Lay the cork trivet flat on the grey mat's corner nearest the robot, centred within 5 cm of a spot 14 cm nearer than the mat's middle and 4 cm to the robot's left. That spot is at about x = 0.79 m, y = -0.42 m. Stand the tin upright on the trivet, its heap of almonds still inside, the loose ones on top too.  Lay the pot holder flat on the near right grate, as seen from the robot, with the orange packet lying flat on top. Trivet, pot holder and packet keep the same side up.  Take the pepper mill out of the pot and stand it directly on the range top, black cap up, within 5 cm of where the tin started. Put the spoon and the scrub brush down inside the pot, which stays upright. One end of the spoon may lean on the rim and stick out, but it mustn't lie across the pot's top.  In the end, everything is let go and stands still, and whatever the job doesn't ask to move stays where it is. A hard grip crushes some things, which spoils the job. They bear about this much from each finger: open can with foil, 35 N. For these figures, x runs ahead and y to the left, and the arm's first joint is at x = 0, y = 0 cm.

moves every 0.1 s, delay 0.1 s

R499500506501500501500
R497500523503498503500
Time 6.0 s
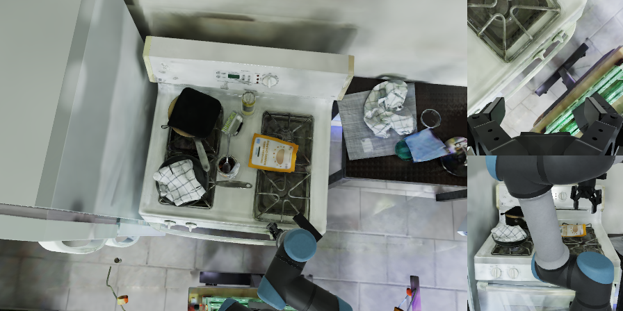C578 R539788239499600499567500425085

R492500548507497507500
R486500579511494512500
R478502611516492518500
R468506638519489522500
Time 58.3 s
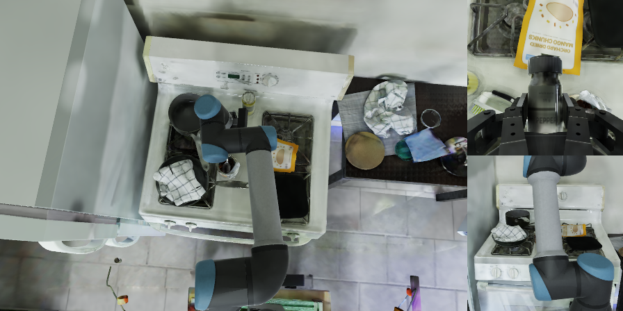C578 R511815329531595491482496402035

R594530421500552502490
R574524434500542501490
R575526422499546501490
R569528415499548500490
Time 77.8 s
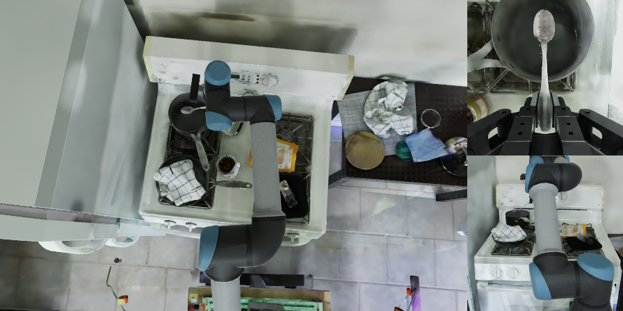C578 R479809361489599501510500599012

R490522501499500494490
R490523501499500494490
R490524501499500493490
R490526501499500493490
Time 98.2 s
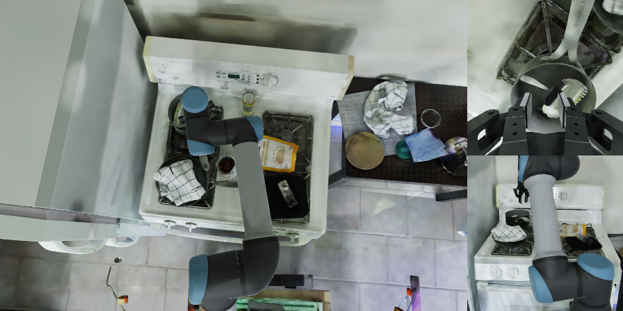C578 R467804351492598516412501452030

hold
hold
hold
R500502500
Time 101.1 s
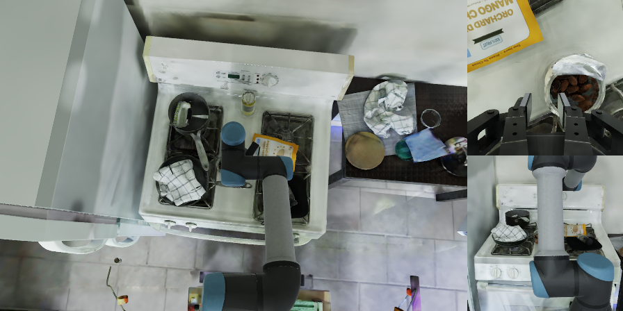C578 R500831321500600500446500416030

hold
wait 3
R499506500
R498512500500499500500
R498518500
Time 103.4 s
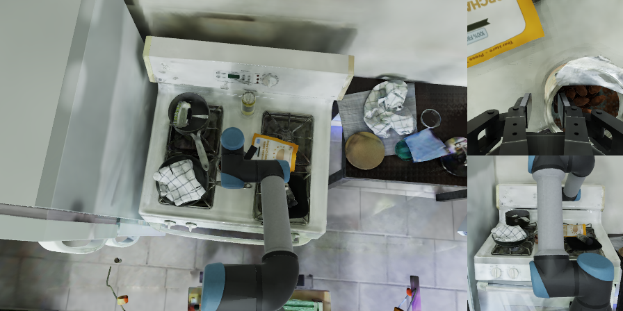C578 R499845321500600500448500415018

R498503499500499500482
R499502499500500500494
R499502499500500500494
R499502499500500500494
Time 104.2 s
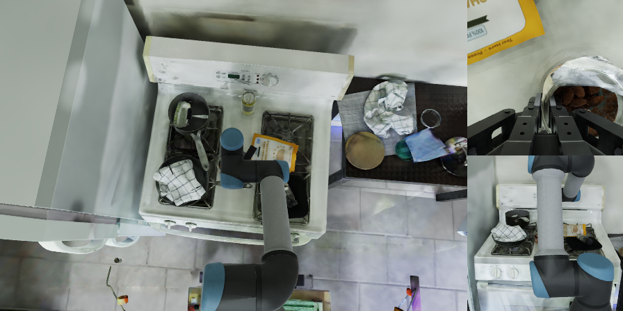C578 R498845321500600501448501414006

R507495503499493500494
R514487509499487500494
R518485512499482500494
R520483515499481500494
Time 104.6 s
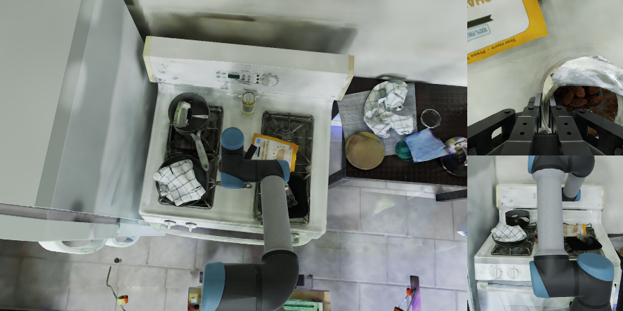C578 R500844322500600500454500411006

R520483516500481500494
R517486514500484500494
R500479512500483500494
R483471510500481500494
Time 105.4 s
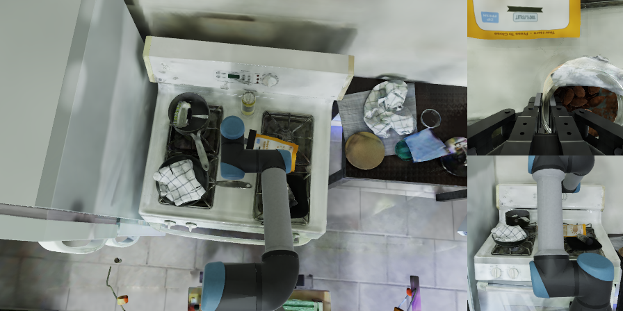C578 R497832327500600499483499401006

R536430496501479500494
R552430495501477500494
R546445496501482500494
R550445496501482500494
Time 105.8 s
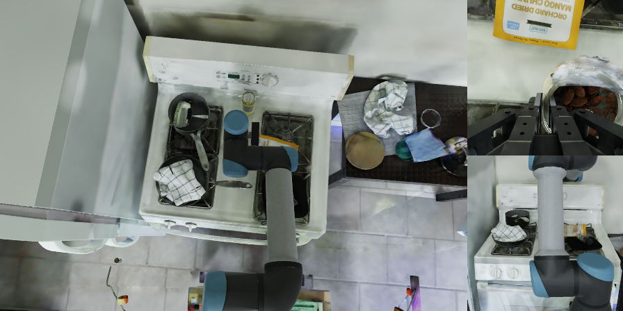C578 R505817326500600499501499400006

R554444495501481500494
R559440495501480500494
R564435494501478500494
R551448495501483500494
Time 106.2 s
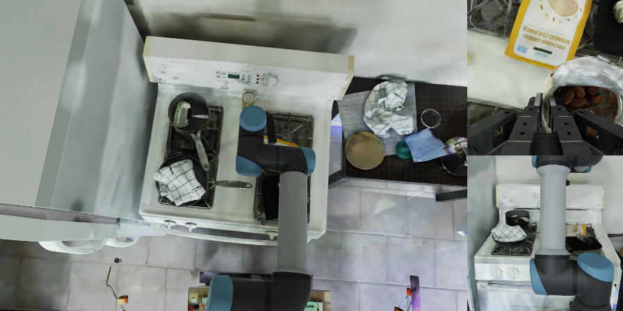C578 R515807325499600499515499401006

R553446495501482499494
R554445494501481499494
R544455495501485499494
R533465496501490500494
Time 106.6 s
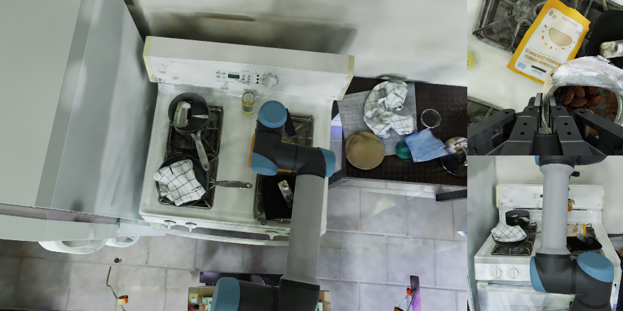C578 R528795324500600499531499405006

R520476497501494500494
R512484498
R507489499
R505491499
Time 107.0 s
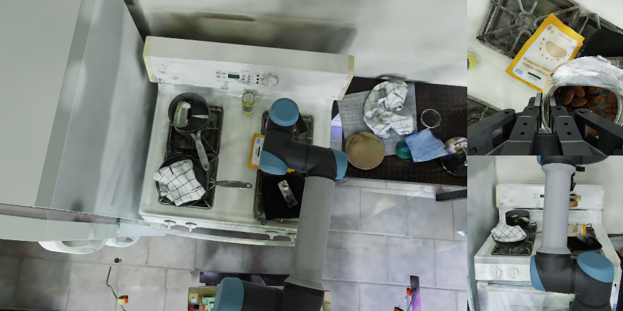C578 R533790323500600499538499407006

R503493499
R502495499
R501497500
hold
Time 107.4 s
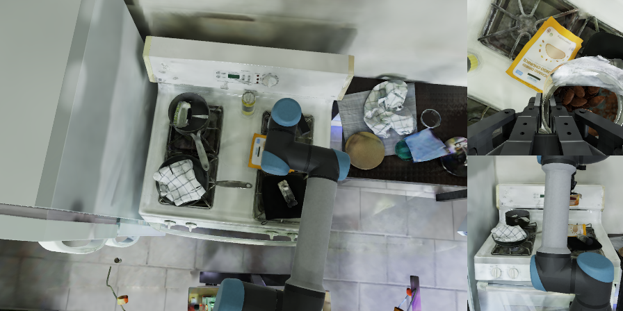C578 R534788323500600500538500407006

hold
R499502500
R499502500
R499502500
R499502500
R499502500
R499502500
R499502500
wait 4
R507505506
R529517521500498500494
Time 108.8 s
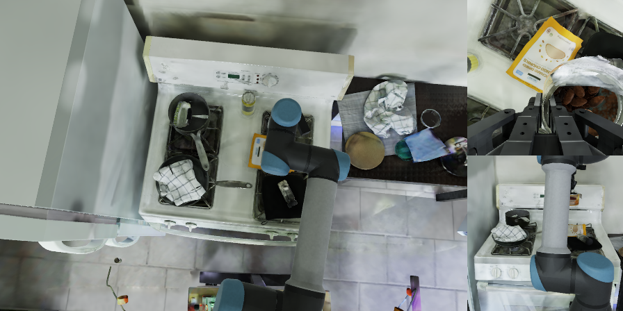C578 R534788323500600500538500407006

R563536541500495500494
R605560561500492500494
R594553553500493500494
R627575559500490500494
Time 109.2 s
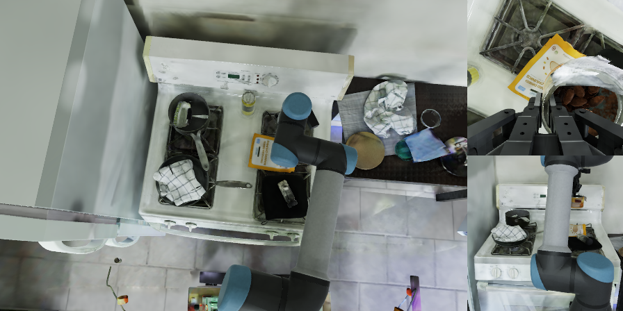C578 R549798333500600499542500409006

R599558542500493500494
R632582543501490500494
R604564531501493500494
R637590529501490500494
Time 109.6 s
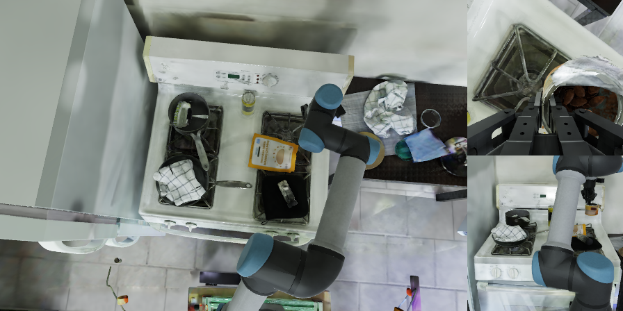C578 R572812343500600499548500412006

R607570519500493500494
R635594513500491500494
R605573506500493500494
R625592498500491499494
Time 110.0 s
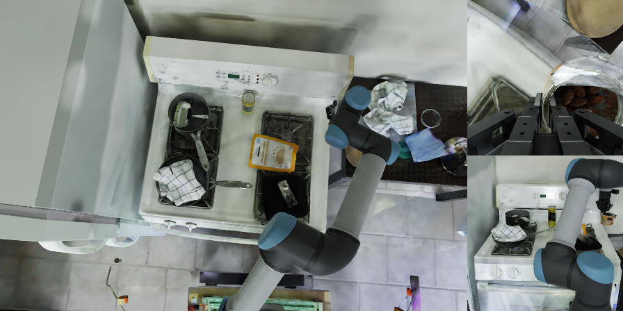C578 R604834349499600499555500416006

R596570495500493499494
R607582487501492499494
R581562488501494500494
R582565484501494500494
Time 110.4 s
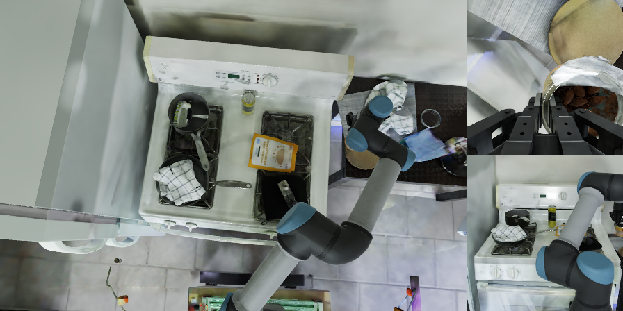C578 R628853348500600500560500420006

R568555484500496500494
R551540487500497500494
R534525491
R520513494
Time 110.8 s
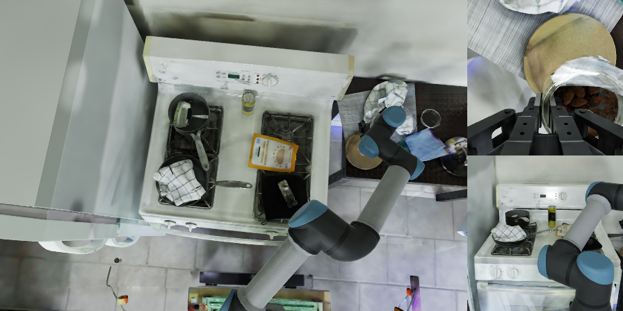C578 R642866345499600500563500422006

R512506497
R508502498
R506500499
R505499499
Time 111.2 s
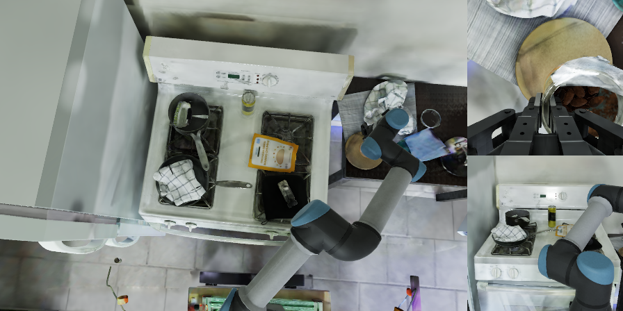C578 R644867345499600500563500423006

R503499499
hold
hold
hold
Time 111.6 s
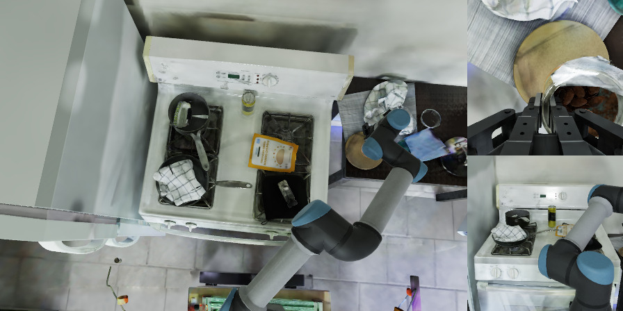C578 R645867344500600500563500422006

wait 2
R499505502
R500511503
R501517505
R501521506
R502523507
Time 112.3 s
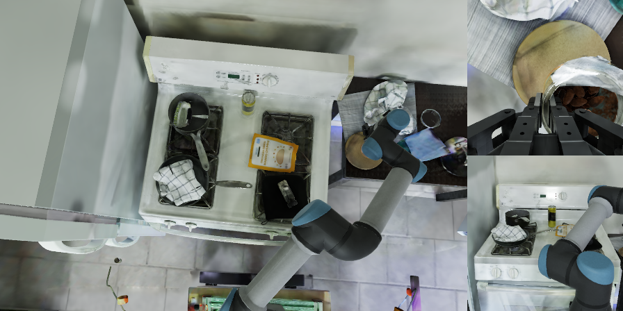C578 R646870345500600500563500422006

R501524508
R501523508
R500523507
R499524505
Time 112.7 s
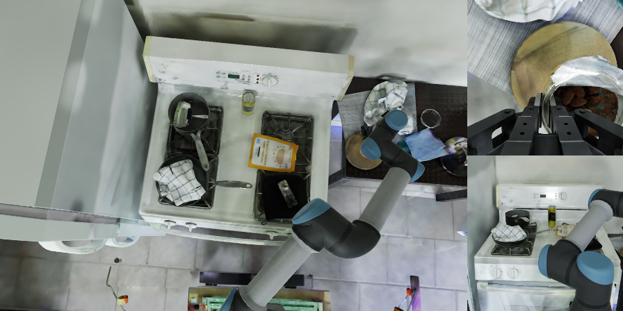C578 R646875346499600500563500422006

R499521504
R498518503
R498514503
R498510503
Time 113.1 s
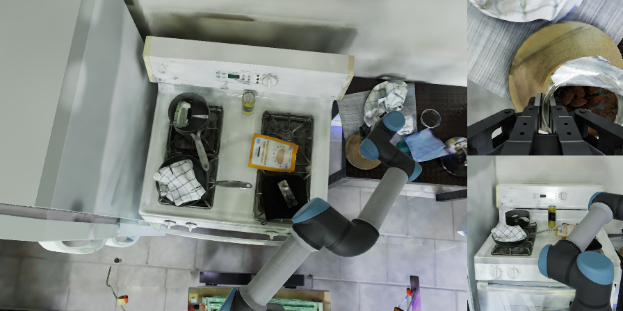C578 R647880346499600500563500422006

R498506502500500500522
R498504502500500500522
R498502502500500500522
R498502502500500500522
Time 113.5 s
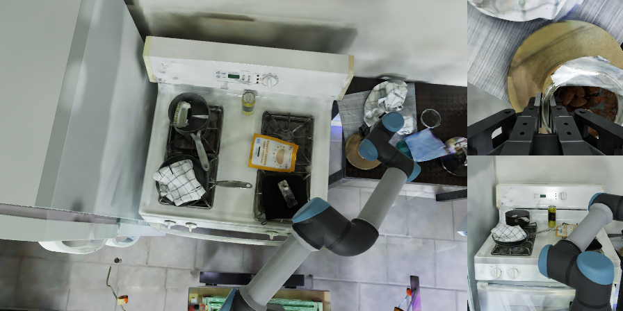C578 R647881346499600499563500422015

R498501502500500500513
R498501502
R498501502
hold
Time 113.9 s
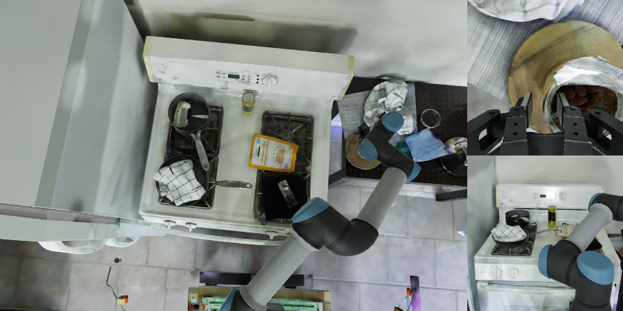C578 R646881347500600500563500422028

hold
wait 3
R501480499
R501460499
R492446487505494498500
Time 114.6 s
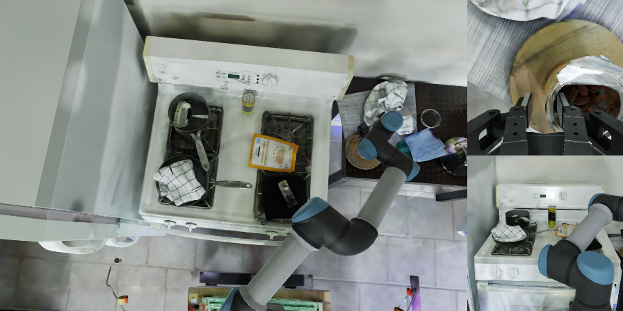C578 R646880347499600499563500422028

R483438475511489497500
R475436463516484496507
R470436454519480495507
R467437449520479495511
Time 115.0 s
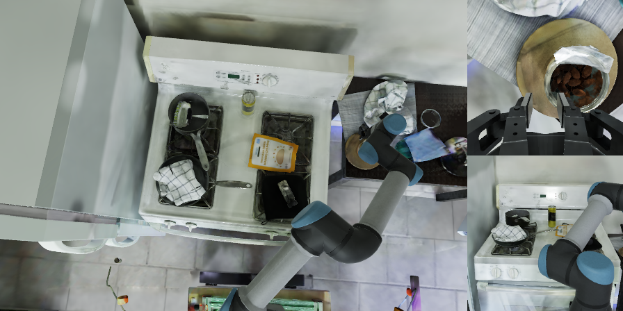C578 R641866342501600508570505429028

R465437446521478495511
R473452458516483496509
R473452458517483496507
R472451457517482495500
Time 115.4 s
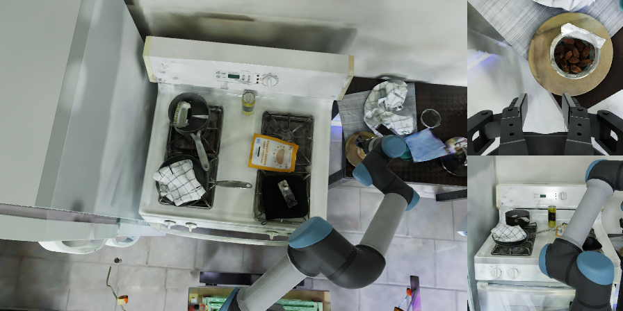C578 R634855331501598522580512441039

R470447453519481495507
R467443450520479495505
R465440448521478494508
R464439447521478494508
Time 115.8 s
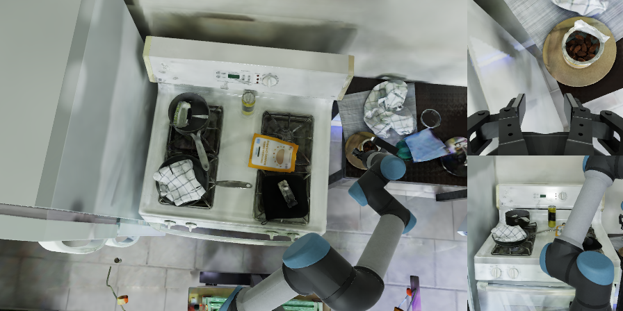C578 R627843321500593536589517457044

R464439446521478494509
R464439446522478494508
R463439445522478494508
R463439445522478495507
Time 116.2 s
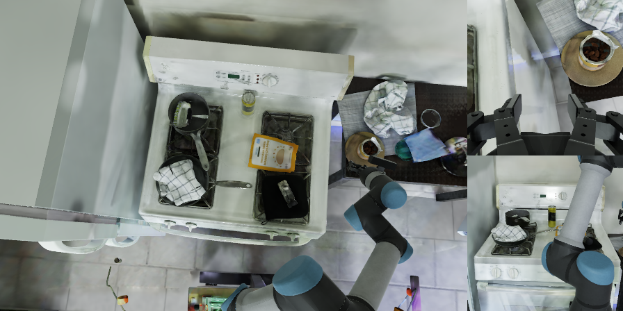C578 R617827307494585553596519480053

R472453458517483496500
R481467471512488497500
R489480483507494498500
R495489491503497498500
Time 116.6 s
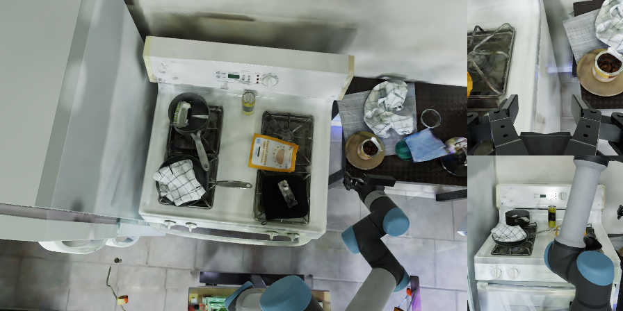C578 R610817298489577562598518496057

R498494495
R500496497
R500498498
hold
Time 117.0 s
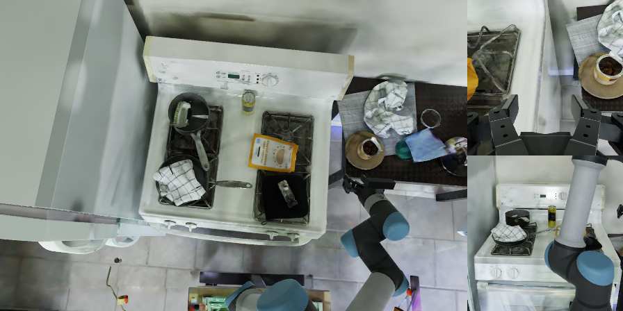C578 R610816297489577563599517497057

hold
hold
R496503498501498500500
R481510490504494500500
R459518480508487500500
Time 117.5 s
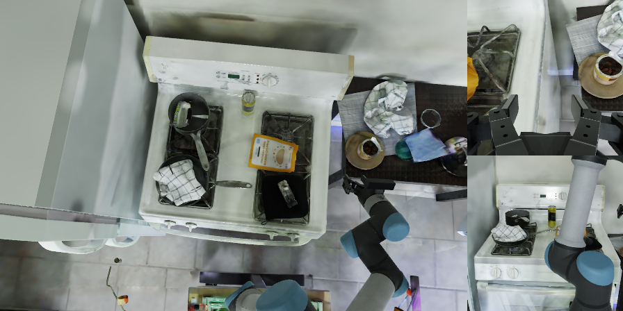C578 R609816296488577563599517498057

R434526468513480499500
R411530458518475498500
R393531451523472496500
R384527448526472495500
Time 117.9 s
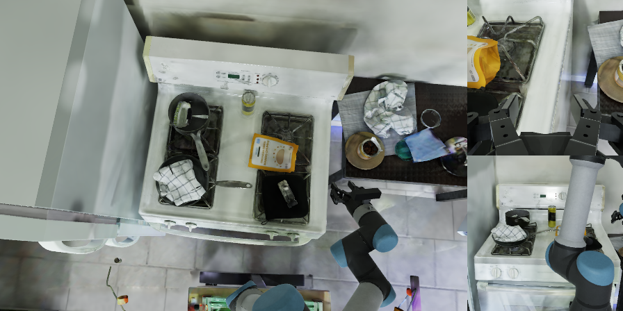C578 R593822288478569568597515516057

R409519460521479495500
R413513462521482495500
R424508467519486495500
R438505474516489496500
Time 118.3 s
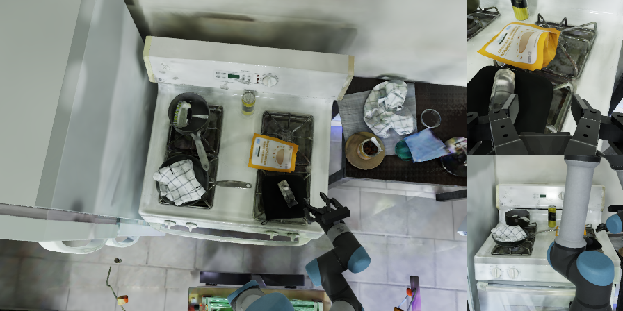C578 R569827277467557575593507536057

R457503482512493497500
R474501489508496498500
R487500495504498499500
R494500498
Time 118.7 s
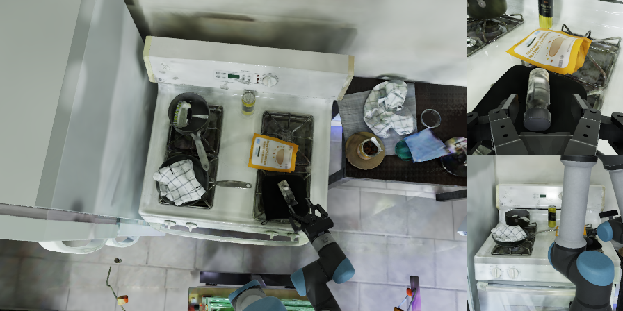C578 R560828273464551578591501542057

R497500499
hold
hold
hold
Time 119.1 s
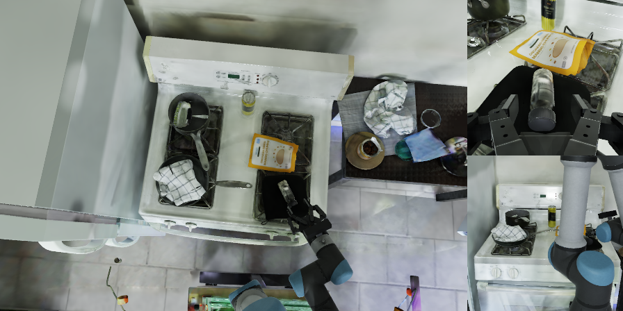C578 R558828273463550578591500542057

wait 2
R499504503
R497509506
R495514509
R495513508
R493515509
R492517510
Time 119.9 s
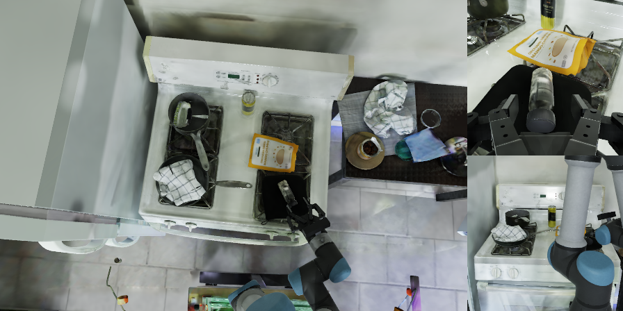C578 R558831275464550579591500542057

R491519511
R492516509
R492516510
R492516511
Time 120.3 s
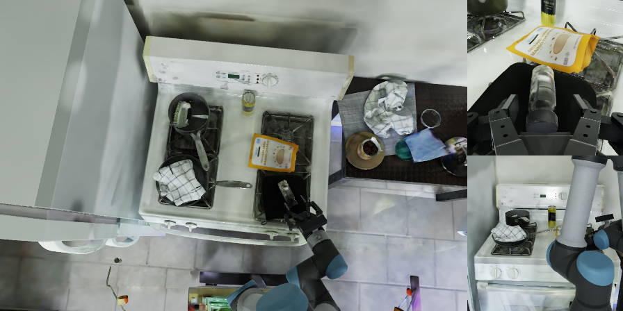C578 R556834277464550579591500542057

R492517512
R493514510
R493513512
R493512513
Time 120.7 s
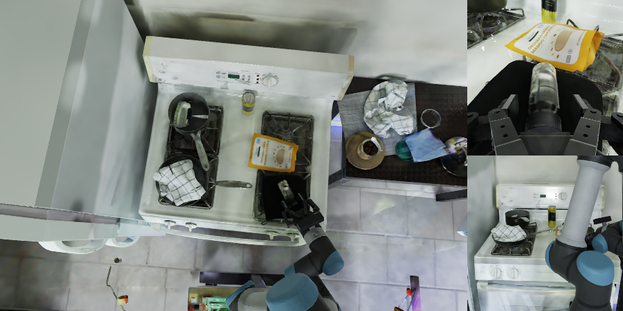C578 R555838279464550579591500542057

R493510513
R494509512
R495507510
R496506507
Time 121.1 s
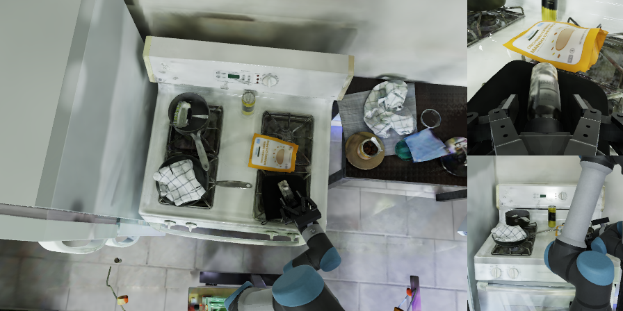C578 R553840282464550579591500542057

R497505505
R497504504
R498503503500500500460
R498502502500500500460
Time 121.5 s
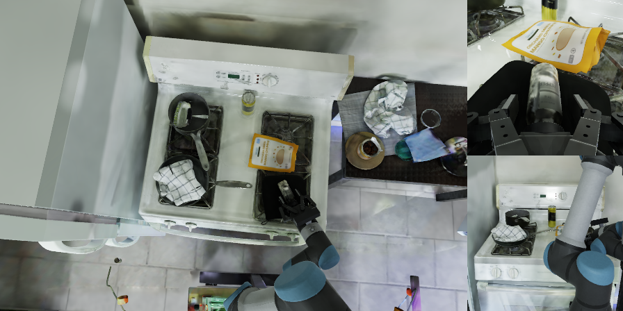C578 R553841283464550579591500542057

R499502501500500500460
hold
R499501501500500500469
R499501500500500500481
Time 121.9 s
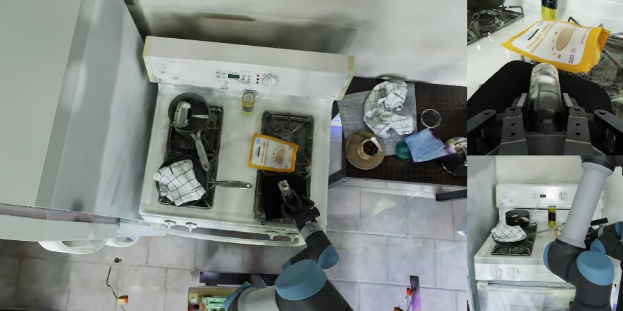C578 R553841283464550579591500542034

R499500500500500500481
R500500500500500500481
hold
hold
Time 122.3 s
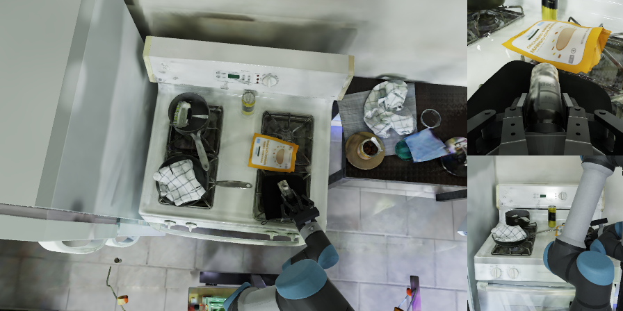C578 R552841284464550579591500542034

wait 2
R500483500
R500465500
R495460502493504501490
R489460505487508502490
R484465508481511503490
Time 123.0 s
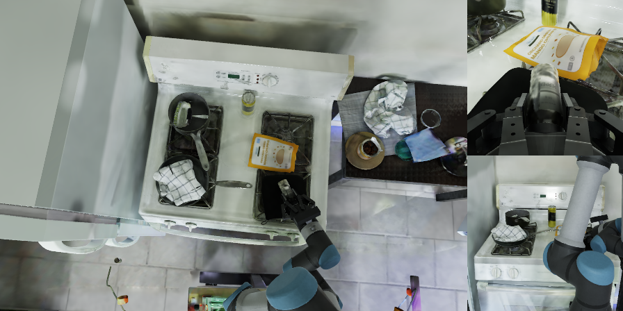C578 R552834284465552578591502541034

R480469509478514504490
R479470510476515505490
R478471510475516505490
R477471510475516505490
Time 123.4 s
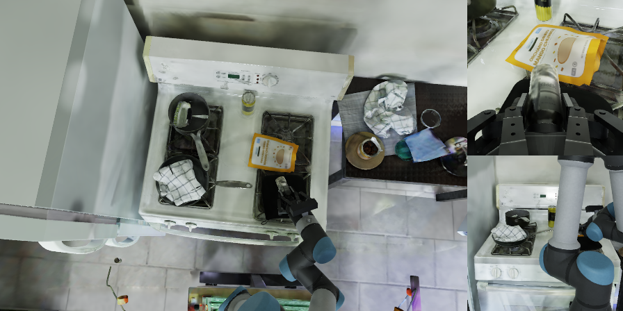C578 R547828286471565570595512529034

R477471510474516504490
R477471510474516504490
R477471511474515504490
R477471510474515504490
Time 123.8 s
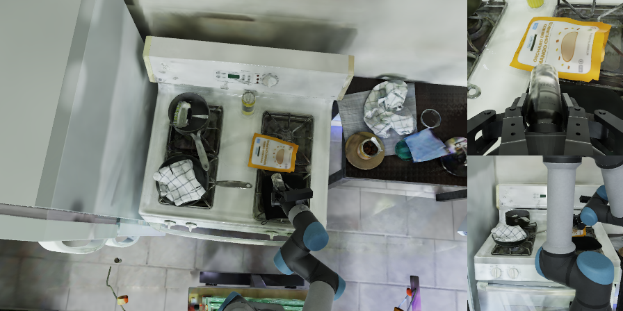C578 R542822288476578557597521512034

R476471510474515504490
R482477508481512503490
R487483505487508502490
R493489503493505501490
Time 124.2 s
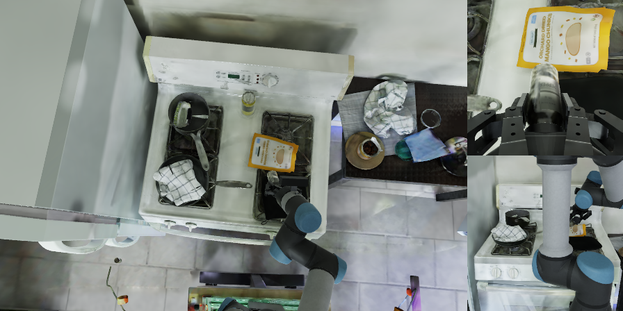C578 R537816290479588543597525497034

R496493502497503500490
R498495502
R499496501
R500497501
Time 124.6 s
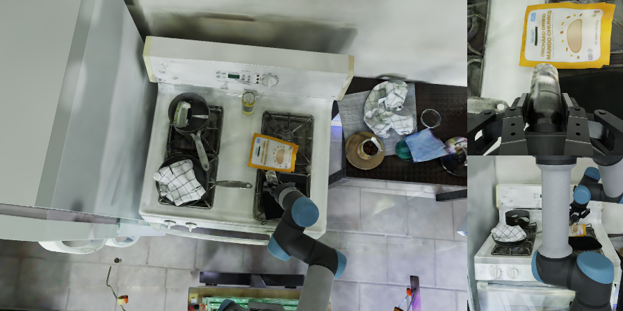C578 R536815291480589541597525494034

R500498501
hold
hold
hold
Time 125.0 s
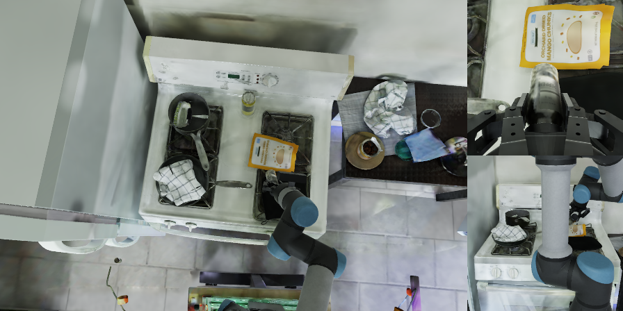C578 R536814291480589541597525493034

hold
R499501502499500501490
R495503507495502504490
R489507515490505508490
R480512524483509512490
R471517533475513515490
R461521539468517517490
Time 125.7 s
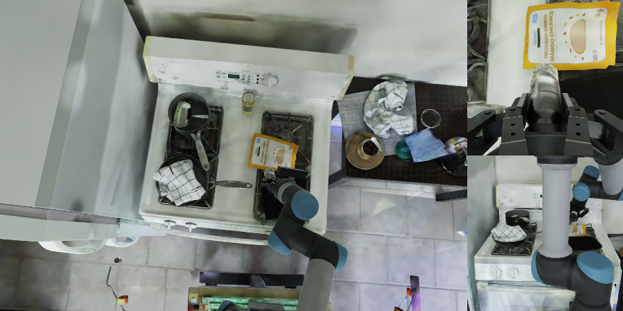C578 R533816295476591534594530487034

R451526542462520516490
R442529541457522514490
R435532538454523511490
R430534532453523507490
